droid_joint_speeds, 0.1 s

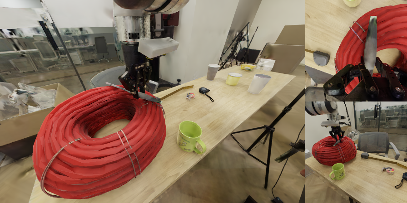R joints 16 28 6 -107 -4 137 2, 603 250 221, 3 3 -100, -40 92 1, 28. Camera 303 370 408, 70 -42 -58, -53 -85 -4

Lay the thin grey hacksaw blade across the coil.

[0.00, 0.01, -0.01, 0.00, 0.00, 0.02, 0.00, 1.00]
